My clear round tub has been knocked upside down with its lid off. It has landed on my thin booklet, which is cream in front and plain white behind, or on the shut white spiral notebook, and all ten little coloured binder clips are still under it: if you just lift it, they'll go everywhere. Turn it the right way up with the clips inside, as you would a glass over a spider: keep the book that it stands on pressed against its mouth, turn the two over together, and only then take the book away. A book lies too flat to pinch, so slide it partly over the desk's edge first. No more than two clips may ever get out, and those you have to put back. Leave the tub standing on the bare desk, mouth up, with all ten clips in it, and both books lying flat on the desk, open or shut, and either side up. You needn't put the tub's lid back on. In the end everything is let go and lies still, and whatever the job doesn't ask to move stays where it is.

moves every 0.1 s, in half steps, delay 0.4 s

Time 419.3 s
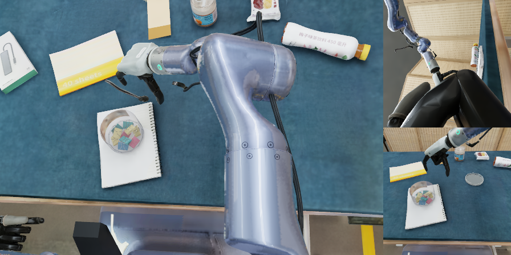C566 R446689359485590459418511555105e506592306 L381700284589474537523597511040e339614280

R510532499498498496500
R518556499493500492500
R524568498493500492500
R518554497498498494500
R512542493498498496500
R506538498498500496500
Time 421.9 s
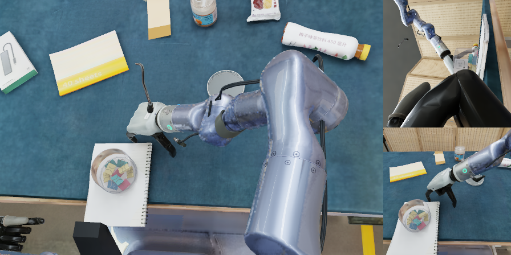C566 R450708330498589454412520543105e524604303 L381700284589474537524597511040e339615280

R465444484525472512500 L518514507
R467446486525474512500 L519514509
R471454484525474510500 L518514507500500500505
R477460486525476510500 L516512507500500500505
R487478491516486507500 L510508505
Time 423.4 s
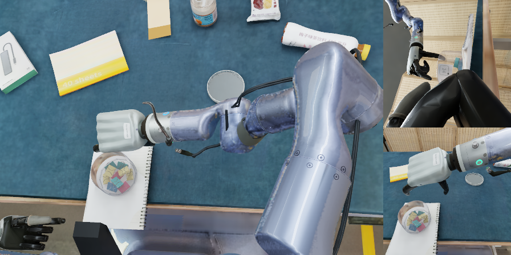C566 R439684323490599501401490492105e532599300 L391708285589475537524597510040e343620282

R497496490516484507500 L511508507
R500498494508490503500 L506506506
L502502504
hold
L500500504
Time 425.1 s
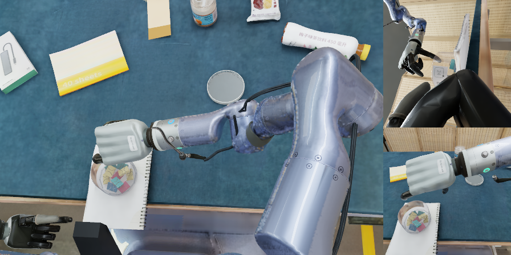C566 R438682321482597517405487472105e532601300 L394710286589474537524597510040e344622283

R480510473522466507500 L534500504
R480508475522466507500 L530500504
R480510473522468507500 L526498506
R478512475522468507500 L524498506
R480516473522466505500 L524500506
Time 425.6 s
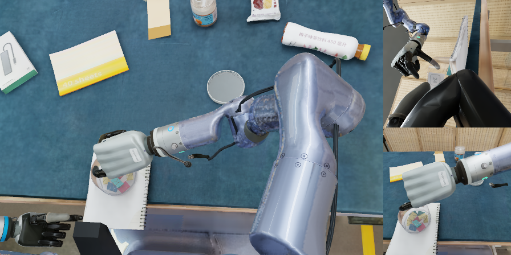C566 R435684317472592527414489450105e527605301 L401710287589474537524597511040e345620285

R481522483518474505500 L522500505
R481528489510482503500 L520498505
R484528493506488502500 L516498503
R489514493502494502500 L510500501
R494512496 L508500499
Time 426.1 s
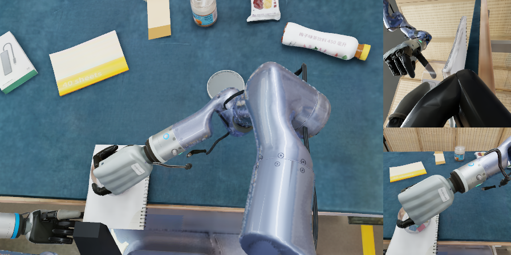C566 R430687312459584536432498427105e519611303 L407710289589474537523597511041e347620288

R496514502 L508500499
R496516500 L508498501
R496514500 L508500501
R498512500 L506500500
R498512500 L504500498500500500460
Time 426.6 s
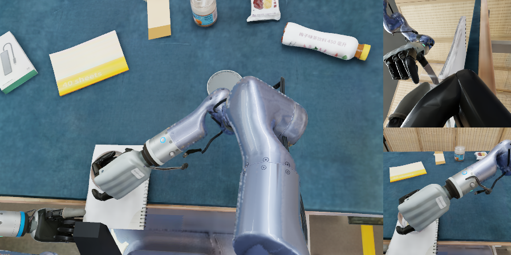C566 R427692311456582537437501422105e513617302 L410710289589474537523597511041e347620289

R498514498 L502498498500500500460
R498510498 L500498500498500500483
R500504498 L500500500498500500483
L500500500500500498483
R500500498500500500471
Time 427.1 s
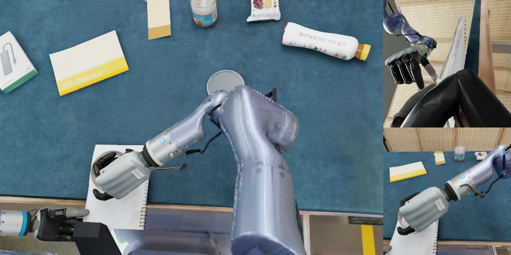C566 R426695312456582537437501422105e510620301 L411710290589474537523597511022e348620289

R500502498500500500471
R500502498500500500486
R500500500500500500486
R500500500500500500486
hold
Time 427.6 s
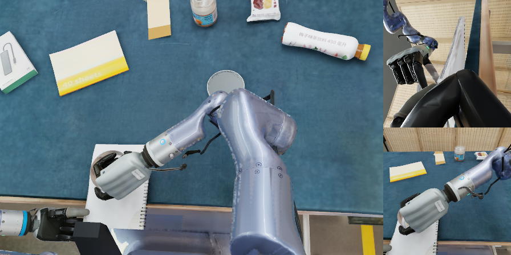C566 R426696312456582536437500422095e510621301 L411710290589474537524597511022e348620289

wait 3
R498496498502498500490 L500496498502498502490
R498492494504498502490 L500492496504498502490
R493478492510494503490 L500482494510494501490
R491468491514490503490 L500474494514490503490
R487458491522486505490 L498468496518484505490
R485452491526484506490 L498464498524482504490
R486450495529484508490 L496464504528480506490
R486450497533484512490 L495464508531478508490
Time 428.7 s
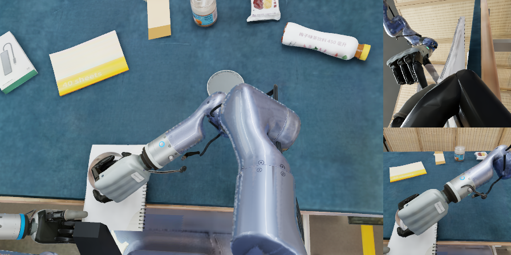C566 R425694310453579539440503420095e511618302 L411708288589474537522596516022e344618286

R486454499533482512490 L493466515531478510490
R488458499533482512490 L493468516531478510490
R488458501533484514490 L491466521531480512490
R490460501531486516490 L491466523531480512490
R490460501531486518490 L490464525533482514490
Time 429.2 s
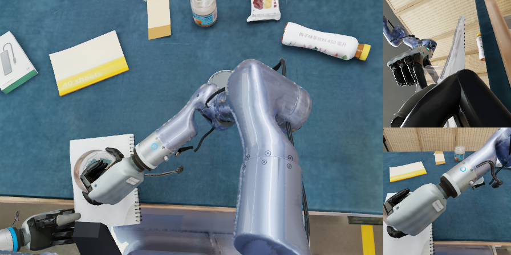C566 R422682308441564549451520415095e514608305 L409701287586471542510590542022e334614267

R492462501531486518490e494478502 L488466525533484514490
R492462501531488518490e494478502 L486464525533484516490
R492464503529490518490 L488464525533486518490
R494464502531490520490 L486462527533486518490
R496464502532490522490 L486460527533488518490
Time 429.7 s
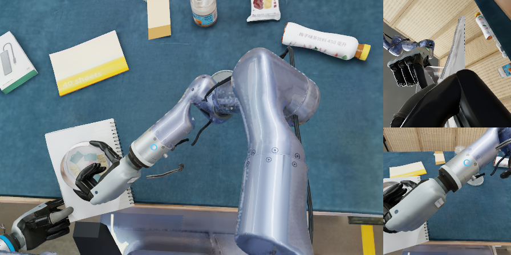C566 R420672307426538555459539418095e515604305 L406695291584470546491574566022e332614246

R496466502530492522490 L484458525533490520490
R498466502530494522490e504500500 L484458525533492520490
R498468504530496522490e502502500 L484458525534494522490
R498470506528496522490 L484458527534494522490
R498470506528496524490 L484456527532494522490
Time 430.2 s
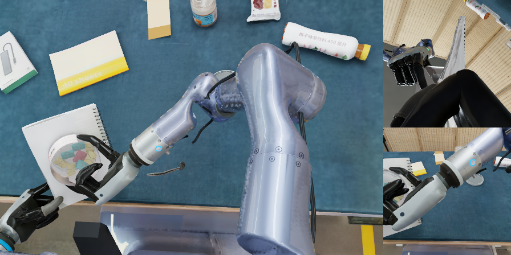C566 R418663307416507554458554427095e517602305 L402687296584472546472549582022e336617233

R500472504530498524490 L486456525532496524490
R502472504530500526490 L486454525534498524490
R502474506528500526490e504520496 L488454527534500524490
R503474508528500524490e498518496 L490454527532502524490
R503474508528502524490 L490452527532502524490
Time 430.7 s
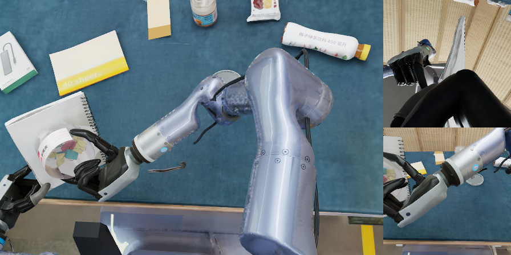C566 R418655307415475547449563441095e519605304 L398677302587477543460518590022e339620227

R505474508528504526490 L492450529534504524490
R505478508528506524490 L496452528534506524490
R505480508530506524490 L498452528534506524490
R507480510530508524490 L500452528534508522490
R509480509528508524490e495524492 L504452528534510522490
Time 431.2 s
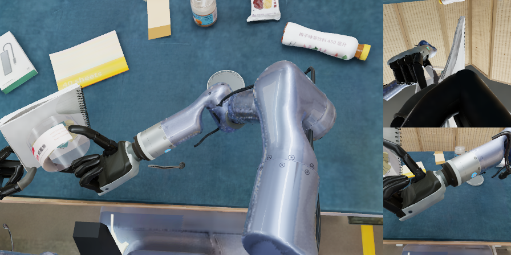C566 R420649308424445535435564459095e521611302 L394667308592486538460484590022e340622227

R509482511528508524490e491524493 L506452528534510524490
R507482512528510522490 L506454528534510522490
R509482511530512522490 L510454527534512522490
R511486511529512520490 L514456529534514522490
R511486511529512520490 L516458527533514520490
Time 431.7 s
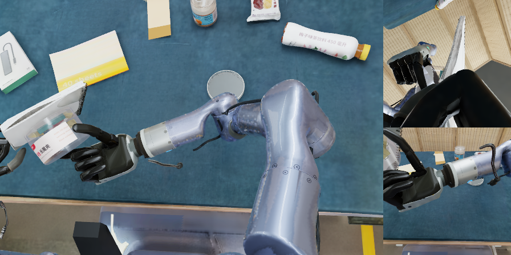C566 R421646309438424522421558478095e523619299 L393657315595495530471455584022e339623232

R513486513529514520490 L518458527535516518490
R513486513529516520490 L520460527535516518490
R515488515529516518490 L524462526535516518490
R515488515531516518490 L526462524535518516490
R517488515531516516490 L528464524535518516490
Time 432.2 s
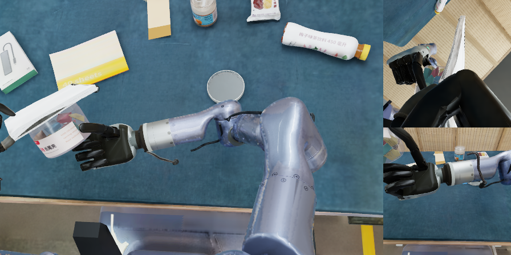C566 R424643311456410501410544503095e521627296 L396645322598506520491427567022e337624243

R517488515531518516490e492512495 L530466524535518514490
R519490515531520514490 L532468522533520512490
R517488515529518512490 L532470522533520512490
R513492511517510509490 L521482513520512507490
R513492511515510507490 L519486511518510505490
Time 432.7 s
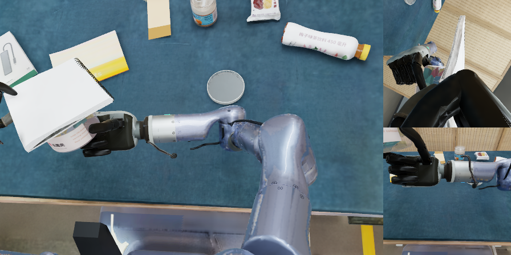C566 R427642314467407482407528524095e520633292 L400637328598515510509411545022e337626257

R513492507518512507490 L523486511520514505490
R515490511518514507490 L525484514522514507490
R509492507510508505490 L515492509514508503490
R507492508508506505490 L513494507510506503490
R508492505510506505490 L512494505510506503490
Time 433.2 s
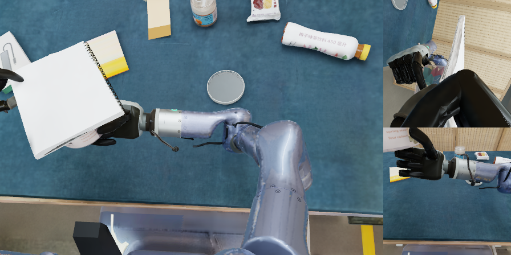C566 R431641316470412463410513543095e518636291 L407631333598521500521404520022e342627272

R509490507510508505490 L515492507512508503490
R509492507510508505490 L515494507512508501490
R508492505506506504490 L512496505508506501490
R506492506506504504490 L510496503506504502490
R506492506508506503490 L510496505508504501490
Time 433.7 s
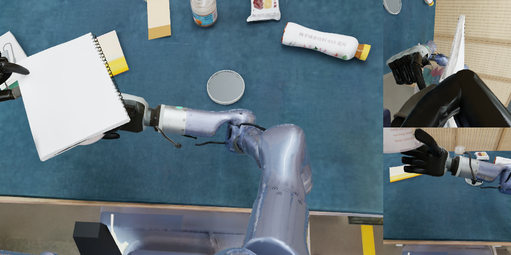C566 R432641318469416456414505550095e519637290 L410628335597524495525403506022e347628281

R506492504504504504490 L508498503506504502490
R504492504 L506500502
R502492502e498492506
R502492502
R502490502
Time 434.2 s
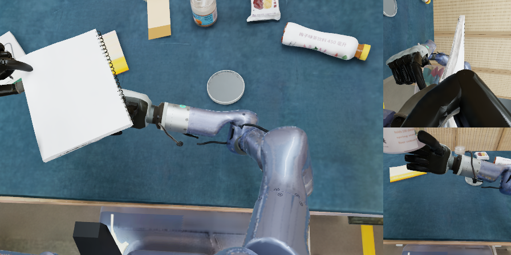C566 R434641319468419452416501554095e519637289 L413627336596525492525403498022e351629286

R502490502
R502492502
R502494502
R500496502
hold
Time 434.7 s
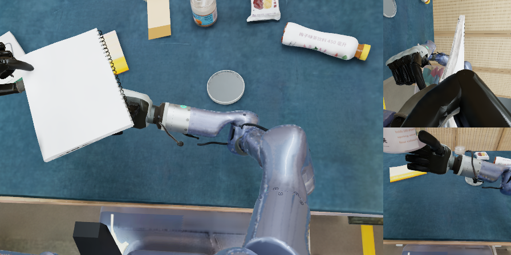C566 R434641319468418452416501555095e519637290 L413627336596525492525403497022e352629287

hold
hold
hold
R504502500500502500490 L500498500
R508506499500504500490 L500494500
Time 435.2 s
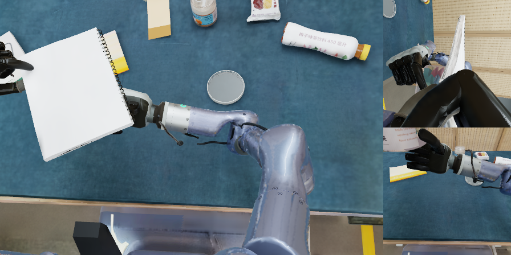C566 R434641319469418452416500555095e519637290 L413627336596525492525403497022e352629287

R520518501500512500490 L496494498496498500490
R528528502500516498490 L490494499494494498490
R538538503500520496490 L482492495488490495490
R546540501500524496490 L475488492482486493490
R554538500500526496490 L465488488475482492490
R556534500500526496490 L461492485469480490490
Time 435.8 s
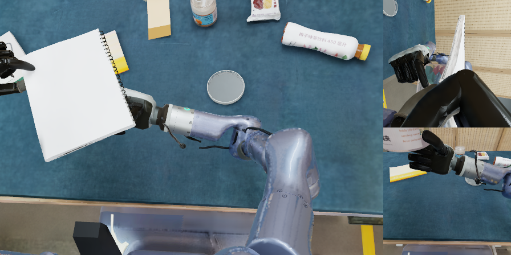C566 R436641319468418453418499558095e521637288 L414626336596527491527404498022e351628286

R558534502498526498490 L461504483467478486490e460488412
R558534500498524498490 L463512480467478486490e472494416
R558532498500524496490 L465516480467478484490
R556532496500524496490 L464518478467480482490
R556532498498524496490 L466522478467480482490
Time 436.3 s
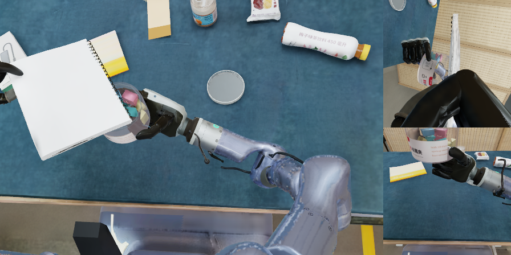C566 R450648320458418461434498575095e533642277 L407628332597523500523405522020e339623271

R554530496498524498490 L469524480467480482490
R546526497500520498490 L472526478466482478490
R538526497500518496490e507504478 L472528478466482478490
R524520496500512496490 L474528478466482478490
R514516495498506498490 L476528478468482476490
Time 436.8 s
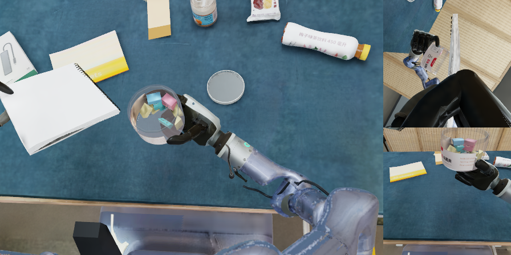C566 R465654321451418472452499588095e539644266 L400635326598515511507414551020e335621252

R504512494 L478530477468484476490
R498512494 L480532477468484474490
R496510496 L484534477468484474490
R496510496 L487534479470486472490
R496510494 L489534479470486472490
